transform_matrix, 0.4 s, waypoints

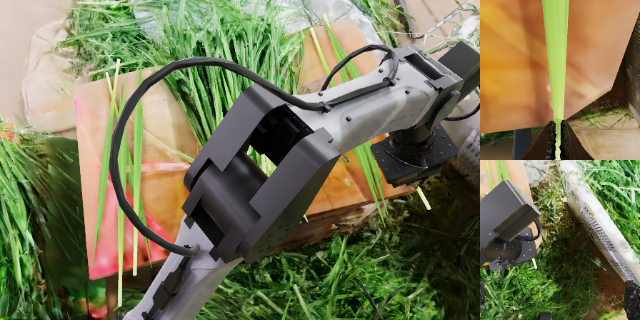R 270 -248 309, 46 2 -89, 3 -100 0, 94. L 283 -172 20, -11 -25 -96, 33 -92 20, 6. Camera -7 16 688, 43 12 -89, 5 -99 -10
right matrix: 0.888 0.030 0.460 0.270 0.025 -1.000 0.018 -0.248 0.460 -0.005 -0.888 0.309; gripper: 0.094
left matrix: 0.938 0.327 -0.113 0.283 0.292 -0.924 -0.246 -0.172 -0.185 0.198 -0.963 0.020; gripper: 0.006

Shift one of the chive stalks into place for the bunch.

right matrix: 0.887 0.030 0.460 0.270 0.024 -1.000 0.018 -0.248 0.460 -0.005 -0.888 0.309
left matrix: 0.947 0.316 -0.062 0.289 0.280 -0.902 -0.329 -0.188 -0.160 0.294 -0.942 0.028; gripper: 0.004
